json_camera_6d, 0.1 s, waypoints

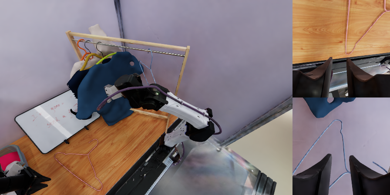R -56 -96 574, -30 -53 79, -13 -80 -59, 31. L -491 413 563, 23 41 88, 44 -85 28, 23. Camera 834, 0 -63 -77
{"right": {"position": [-0.056, -0.096, 0.574], "rotation": [-0.945, 0.279, -0.170, -0.129, -0.798, -0.589], "gripper": 0.031}, "left": {"position": [-0.491, 0.413, 0.563], "rotation": [-0.868, -0.323, 0.378, 0.439, -0.855, 0.278], "gripper": 0.023}}

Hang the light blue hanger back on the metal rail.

{"right": {"position": [-0.074, -0.093, 0.546], "rotation": [-0.862, 0.401, -0.308, -0.104, -0.737, -0.668], "gripper": 0.032}, "left": {"position": [-0.491, 0.413, 0.563], "rotation": [-0.866, -0.326, 0.380, 0.443, -0.853, 0.277], "gripper": 0.024}}
